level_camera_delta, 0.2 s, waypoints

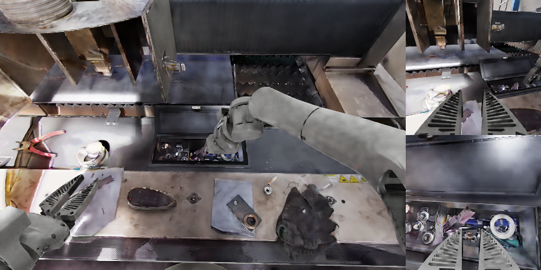R 36 643 386, -18 94 30, 98 17 5, 34. L -313 495 204, 22 34 91, 97 0 -24, 39. Camera 616, 0 81 59, 100 0 0

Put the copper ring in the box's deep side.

R502447496501500500501 L500500500500500500501
